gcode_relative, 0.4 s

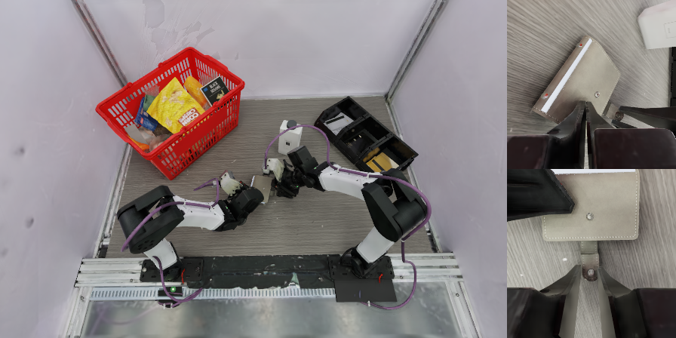R 266 -59 36, 17 64 -75, 96 -26 -1, 20. L 260 25 38, 82 -16 -55, 33 -66 68, 0. Camera -171 10 952, 50 2 -86, -1 -100 -3

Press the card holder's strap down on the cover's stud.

T1 G91 G1 X9.7 Y27.2 Z14.3 A-2.3 B0.2 C-1.2 S17.9
